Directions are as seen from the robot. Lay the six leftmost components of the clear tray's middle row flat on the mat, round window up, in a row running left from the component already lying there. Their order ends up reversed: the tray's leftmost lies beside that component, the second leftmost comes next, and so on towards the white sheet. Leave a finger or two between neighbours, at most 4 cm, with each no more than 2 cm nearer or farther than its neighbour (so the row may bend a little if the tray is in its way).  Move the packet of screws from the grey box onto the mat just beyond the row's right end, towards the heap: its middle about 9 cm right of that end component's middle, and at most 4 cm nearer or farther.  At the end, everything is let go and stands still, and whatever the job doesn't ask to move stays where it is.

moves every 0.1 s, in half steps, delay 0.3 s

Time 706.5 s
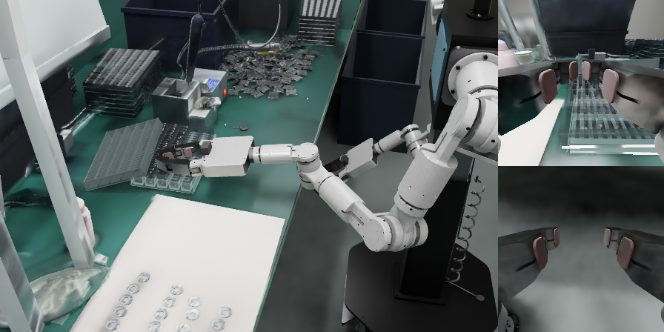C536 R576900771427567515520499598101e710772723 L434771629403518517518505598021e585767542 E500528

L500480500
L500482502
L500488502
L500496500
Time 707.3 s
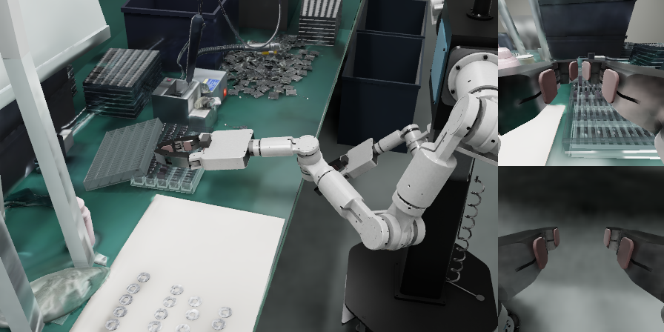C536 R576900771427567515520499598101e710772723 L434765629403518517518505598021e583767542 E500528

L513502514
L511500512
L516502517
L519500523500502498500
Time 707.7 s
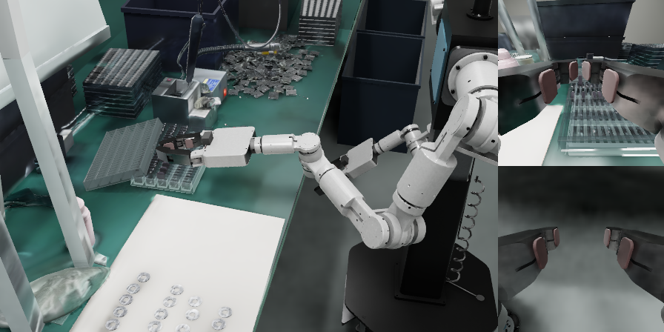C536 R576900771427567515520499598101e710772723 L436764632403518518519504598021e584767544 E500528

L519500523502504498500
L520500520
L513502514
L513502514500502498500
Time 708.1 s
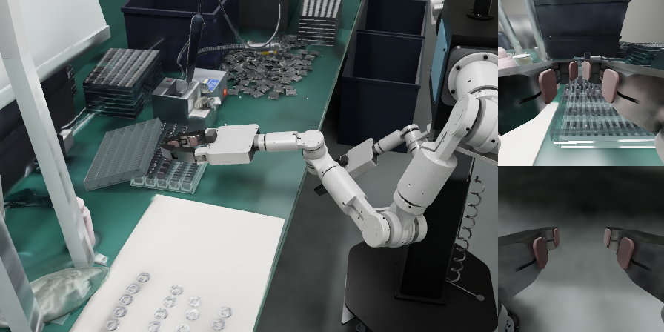C536 R576900771427567515520499598101e710772723 L439764635404519519520504598021e585768546 E500528

L518500519
L518500521502504498500e522512520
L519502523e525512522
L518502519
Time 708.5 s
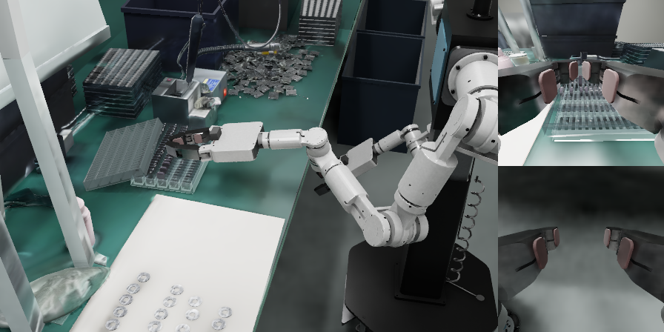C536 R576900771427567515520499598101e710772723 L443764639404520520521503598021e586768548 E500528

L513500514
L513500514500502498500
L516502519502504498500
L519500523
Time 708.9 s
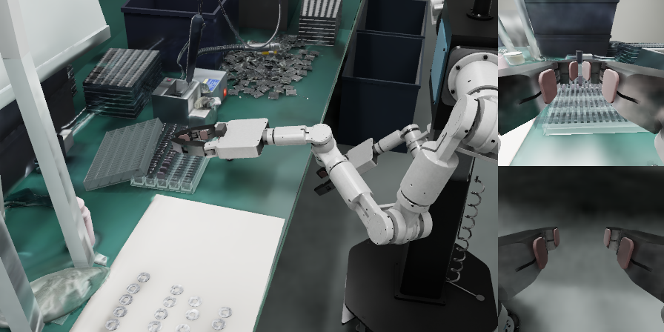C536 R576900771427567515520499598101e710772723 L446764644405520522523502597021e589770551 E500528

L518500521500502498500e518508519
L521500522e520508518
L513502514
L513502514502502500500
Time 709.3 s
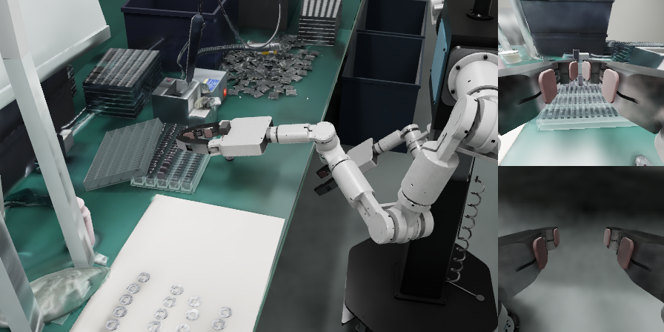C536 R576900771427567515520499598101e710772723 L450765648406522525526502597021e591770553 E500528

L518500519502504498500
L518502521
L518498521
L518502521502504498500
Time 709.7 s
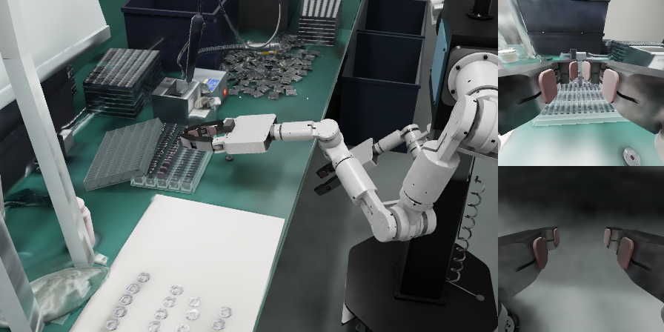C536 R576900771427567515520499598101e710772723 L453765651406523526527501596021e593771555 E500528

L513502514
L513500514e515504513
L516500519e516504519
L518502521502502498500
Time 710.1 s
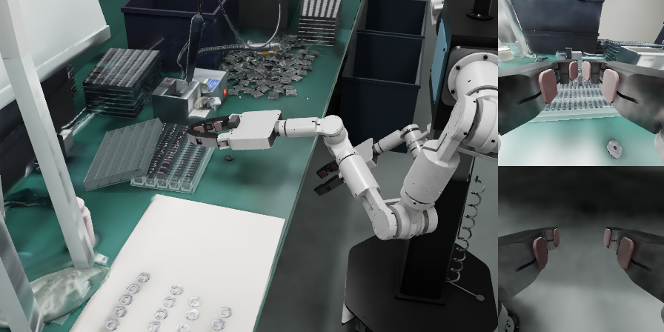C536 R576900771427567515520499598101e710772723 L457765655407523528528500596021e594772557 E500528

L518502519
L518500519500504498500
L513500516
L513500514
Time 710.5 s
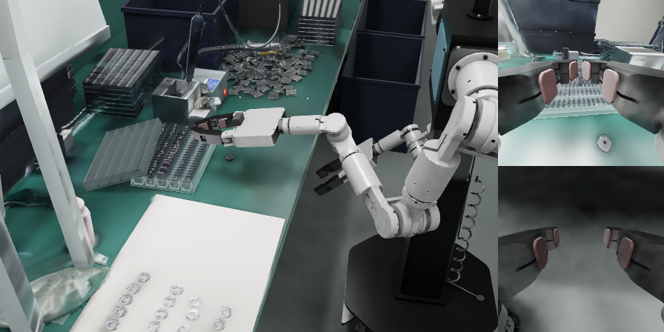C536 R576900771427567515520499598101e710772723 L461765660407524529530499595021e596772560 E500528

L516500517502502498500
L518500521
L518502521
L518500521500502498500
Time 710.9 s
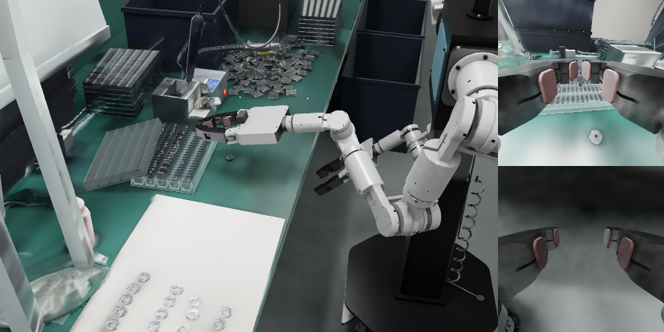C536 R576900771427567515520499598101e710772723 L464765663408525531532499595021e596772561 E500528

L513500514
L513500514502502500500
L516500517
L518502521500504498500
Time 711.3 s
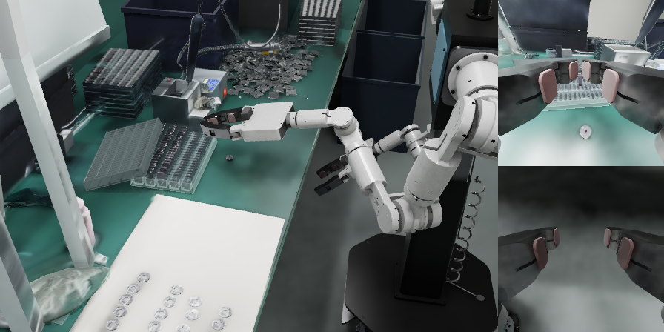C536 R576900771427567515520499598101e710772723 L467764667409526532533498595021e598772564 E500528

L518498521
L518498519502502498500e515502515
L513500514
L513502514
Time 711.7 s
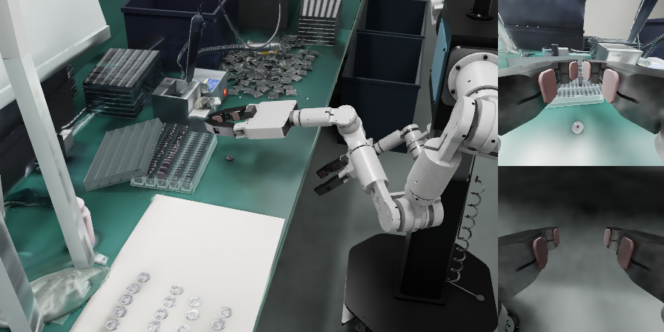C536 R576900771427567515520499598101e710772723 L471765672410527534535497594021e599772566 E500528

L516504519500502498500
L516504521502504498500
L516504519
L518506519502504498500
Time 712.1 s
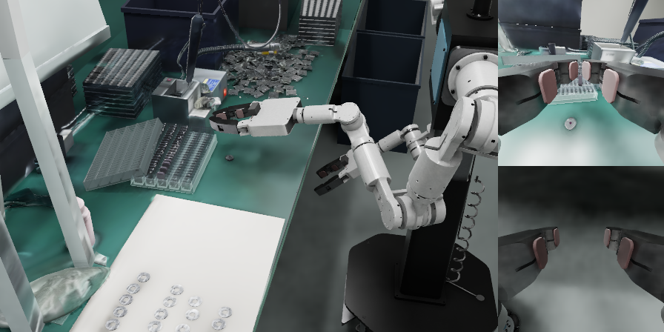C536 R576900771427567515520499598101e710772723 L474764675410527535536496593021e601772568 E500528

L513504514
L510508508
L513514514
L516518517
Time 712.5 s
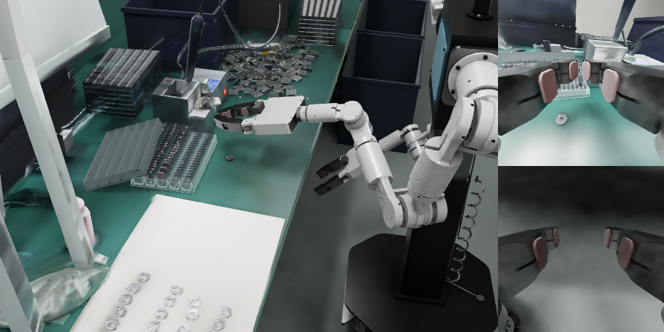C536 R576900771427567515520499598101e710772723 L478767679412529538538495592021e602772569 E500528

L516518517
L513518516500502498500
L508512511
L507514507
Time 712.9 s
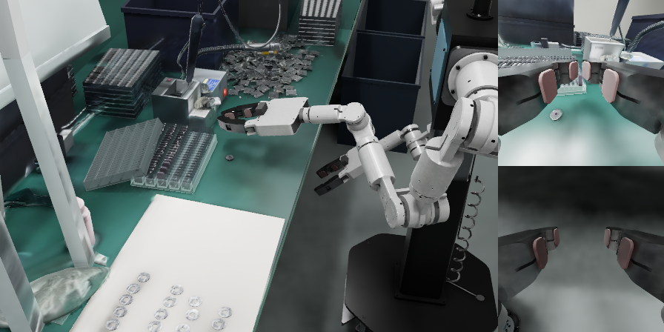C536 R576900771427567515520499598101e710772723 L480769682412528538538495592021e604773570 E500528

L510520510e521506502
L511524512500502500500
L510522510
L507520507500502498500
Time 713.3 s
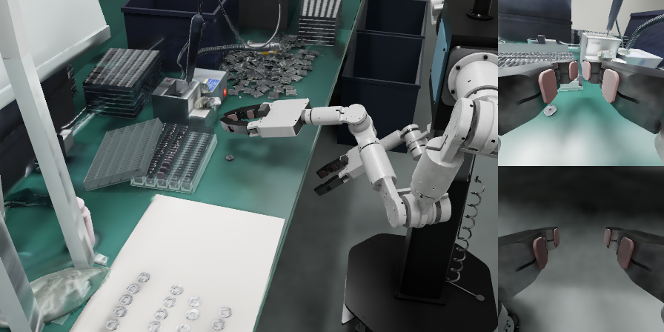C536 R576900771427567515520499598101e710772723 L483772684412529539539495592021e605773570 E500528

L508518509
L503508504
L502510502502500500500e517504503
L505514503504500497500e519504502
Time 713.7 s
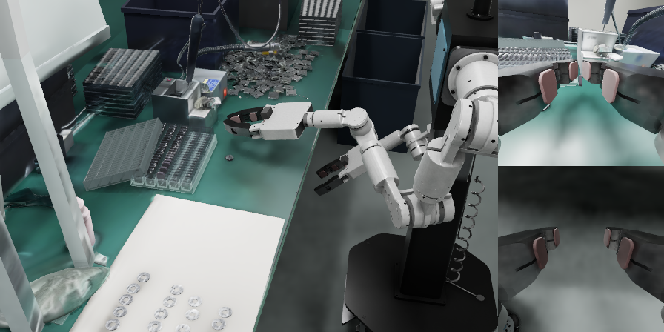C536 R576900771427567515520499598101e710772723 L485776687413529540540494591021e607774570 E500528

L505516503
L503512504504502497500
L505512503
L502510502
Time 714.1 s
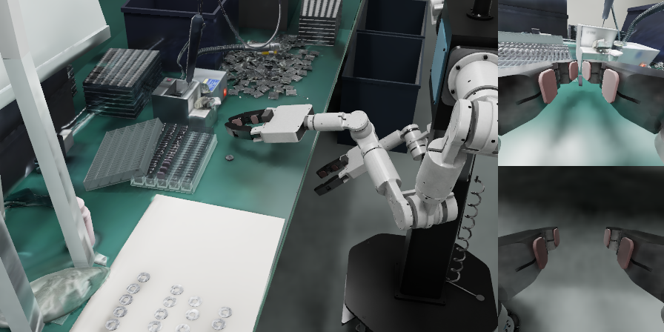C536 R576900771427567515520499598101e710772723 L486779688414529541541492591021e609775570 E500528

L502510502502500498500
L502508502
L502508502
L502506502502500500500
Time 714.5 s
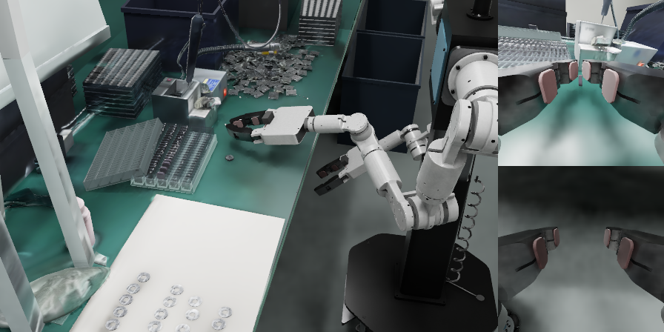C536 R576900771427567515520499598101e710772723 L486780689414530542541490591021e610775570 E500528

L502506502
L500506500
L500506500502500498500
L502504500
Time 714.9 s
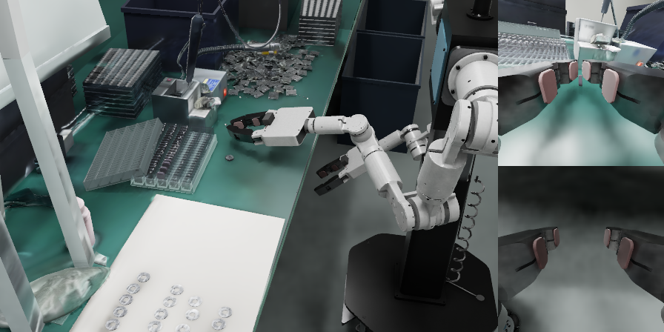C536 R576900771427567515520499598101e710772723 L487782689415530543541488590021e610775570 E500528

L500504500
L500506498504500497500
L500506498505500495500
L500506498
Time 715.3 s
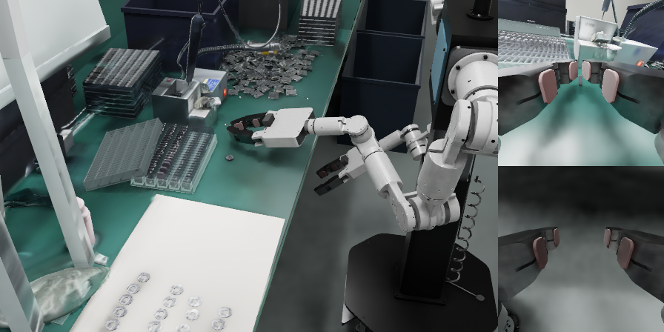C536 R576900771427567515520499598101e710772723 L487783689415530543541487590021e611775569 E500528

L500504498504500497500
L500504498
L497506496504500497500
L500504498
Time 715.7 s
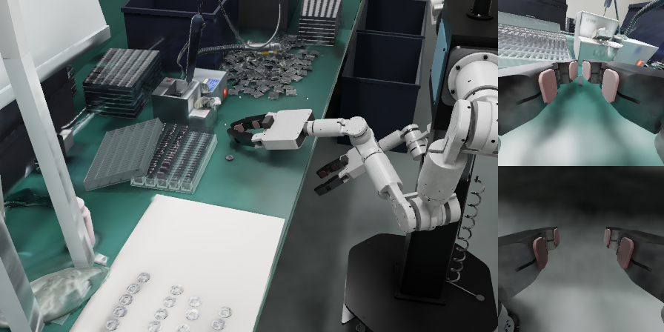C536 R576900771427567515520499598101e710772723 L487785689416531544541484590021e611776569 E500528

hold
hold
hold
hold
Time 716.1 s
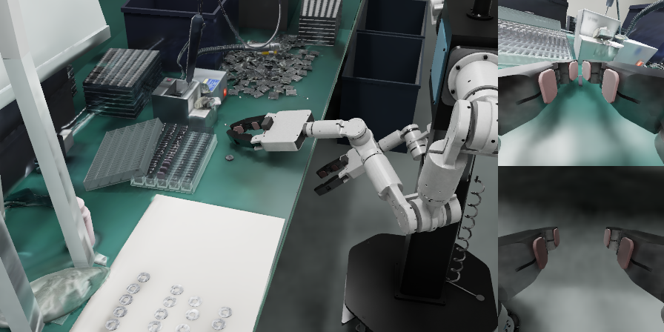C536 R576900771427567515520499598101e710772723 L487785689416532544540482590021e611776568 E500528

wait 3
L498502498507500496500
L499504496511500494500
L499506494511500494500
L499504496511500494500
L499506496505500497500
L500504498507500496500
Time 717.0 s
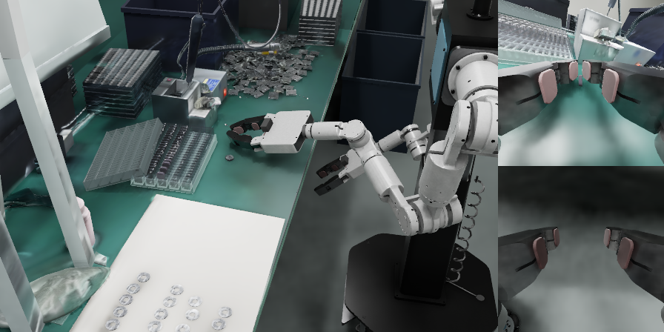C536 R576900771427567515520499598101e710772723 L487786688417532547540474588021e612777566 E500528

L499504496511500494500
L499504494513500491500
L497504496511502494500e492502481
L497504496509502494500e492502479
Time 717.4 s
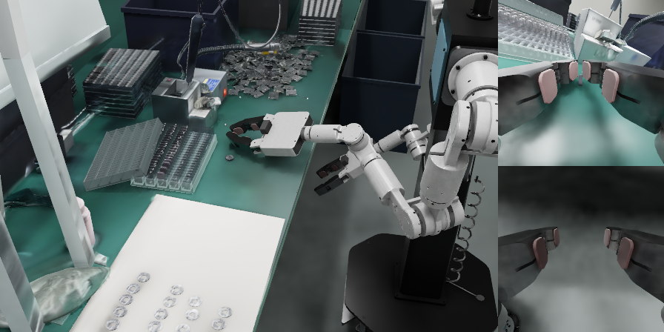C536 R576900771427567515520499598101e710772723 L487787688418531549539467586021e613777564 E500528

L499504494509500494500
L499502494511500494500
L497504495509500494500
L499502496
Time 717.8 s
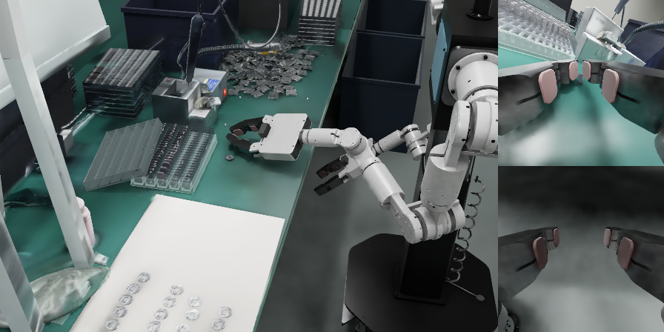C536 R576900771427567515520499598101e710772723 L486787687420531552538458583021e613778561 E500528

hold
hold
hold
L498500502500500500508
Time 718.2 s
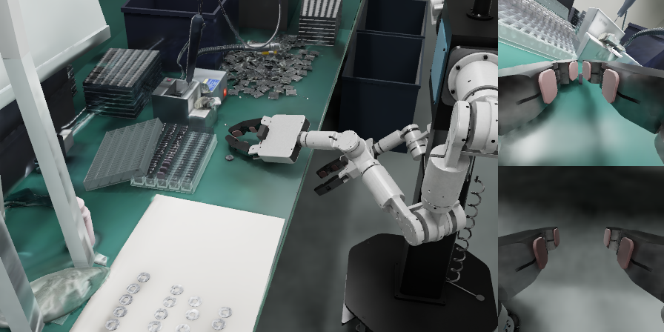C536 R576900771427567515520499598101e710772723 L486788687421531553536454581021e613778560 E500528

L498500502500500500508
L500498500500500500509
L500498500500500500510
L500494500500500500505
L500490498500500500506
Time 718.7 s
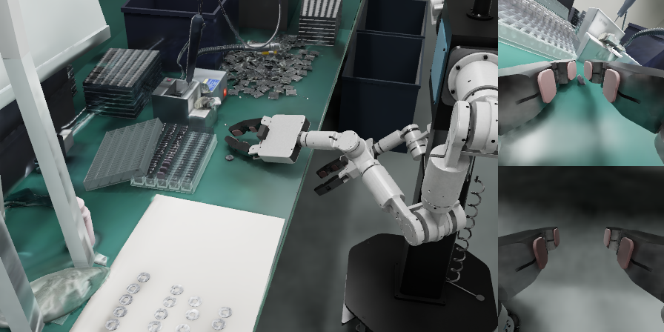C536 R576900771427567515520499598101e710772723 L486788687421531553536454581036e613778560 E500528

L499482496495500503508e481496496
L499474496491500506508e474494501
L498478500495500505500
L498480500492502502519
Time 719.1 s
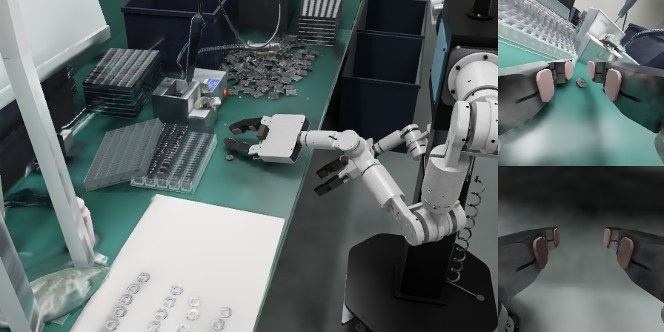C536 R576900771427567515520499598101e710772723 L486787686421532552536455582046e612778560 E500528

L498476498486502501520
L494466501486502503500
L494466501488502502500
L496478501494500501500
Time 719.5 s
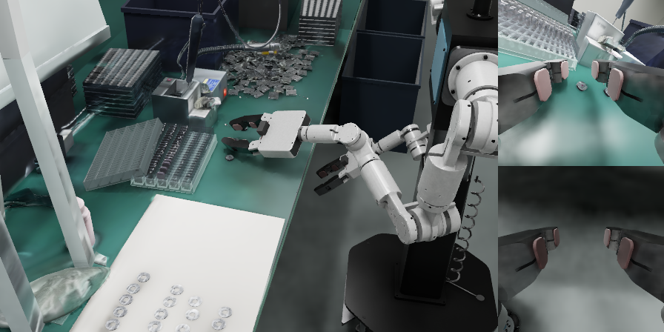C536 R576900771427567515520499598101e710772723 L486783684421535550537463585064e608777561 E500528

L496480499492500502528
L494474499486502503529
L492470500486502503508
L492466502486500503500e480482531
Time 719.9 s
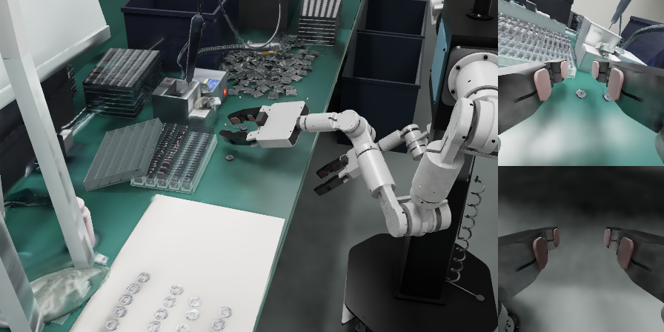C536 R576900771427567515520499598101e710772723 L485779684421538548538470587082e602774564 E500528

L493474504490500502500e487484527
L493476504490502502515
L490474500488502500514
L488470500488500500500
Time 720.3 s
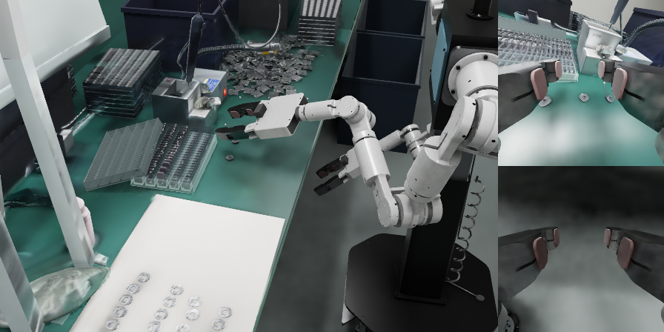C536 R576900771427567515520499598101e710772723 L483771685421541545540480589094e596769570 E500528

L488468502488500500500
L492472502490502500500
L494482501e476484505
L498494502e487492496
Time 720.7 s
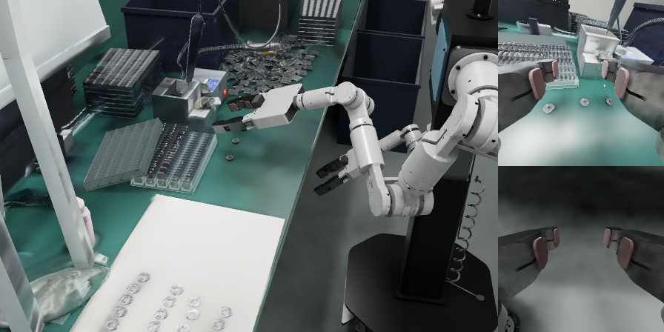C536 R576900771427567515520499598101e710772723 L481766684421545542540487591102e592766574 E500528

hold
hold
hold
hold
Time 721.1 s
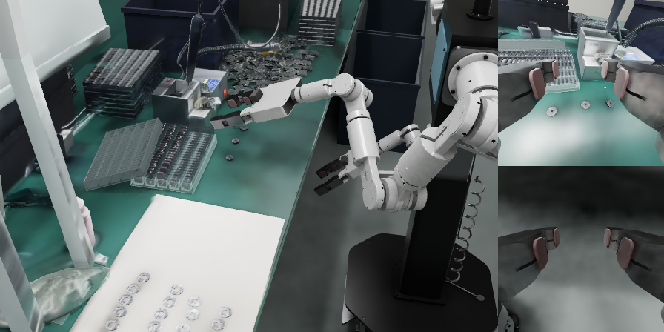C536 R576900771427567515520499598101e710772723 L481764685421545541541489591102e587762576 E500528

L477508484498496498500e483490495
L419520443491488494500e439464481
L357518385486476491500e395430466
L324494341488466490500e381408454
L337472334492466491500e397404455
L391462383495476497500e433430468
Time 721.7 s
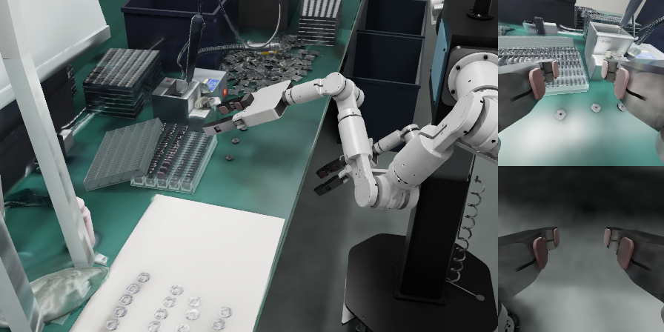C536 R576900771427567515520499598101e710772723 L466769673421552531532493594101e578755572 E500528

L456476452498490500500e473470489
L492494491
hold
hold
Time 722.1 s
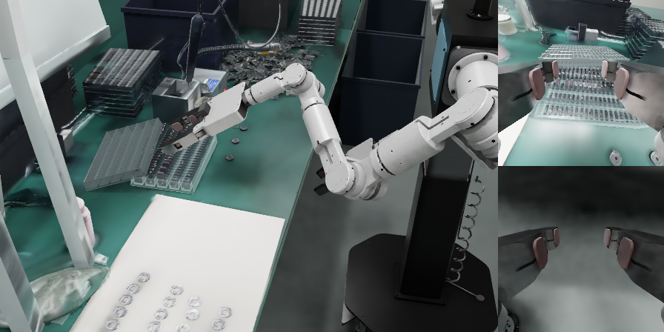C536 R576900771427567515519499598101e710772723 L441763647418556514514496599102e562742566 E500528

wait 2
L500506502
L500512502
L500514500
L500514500
L500510500
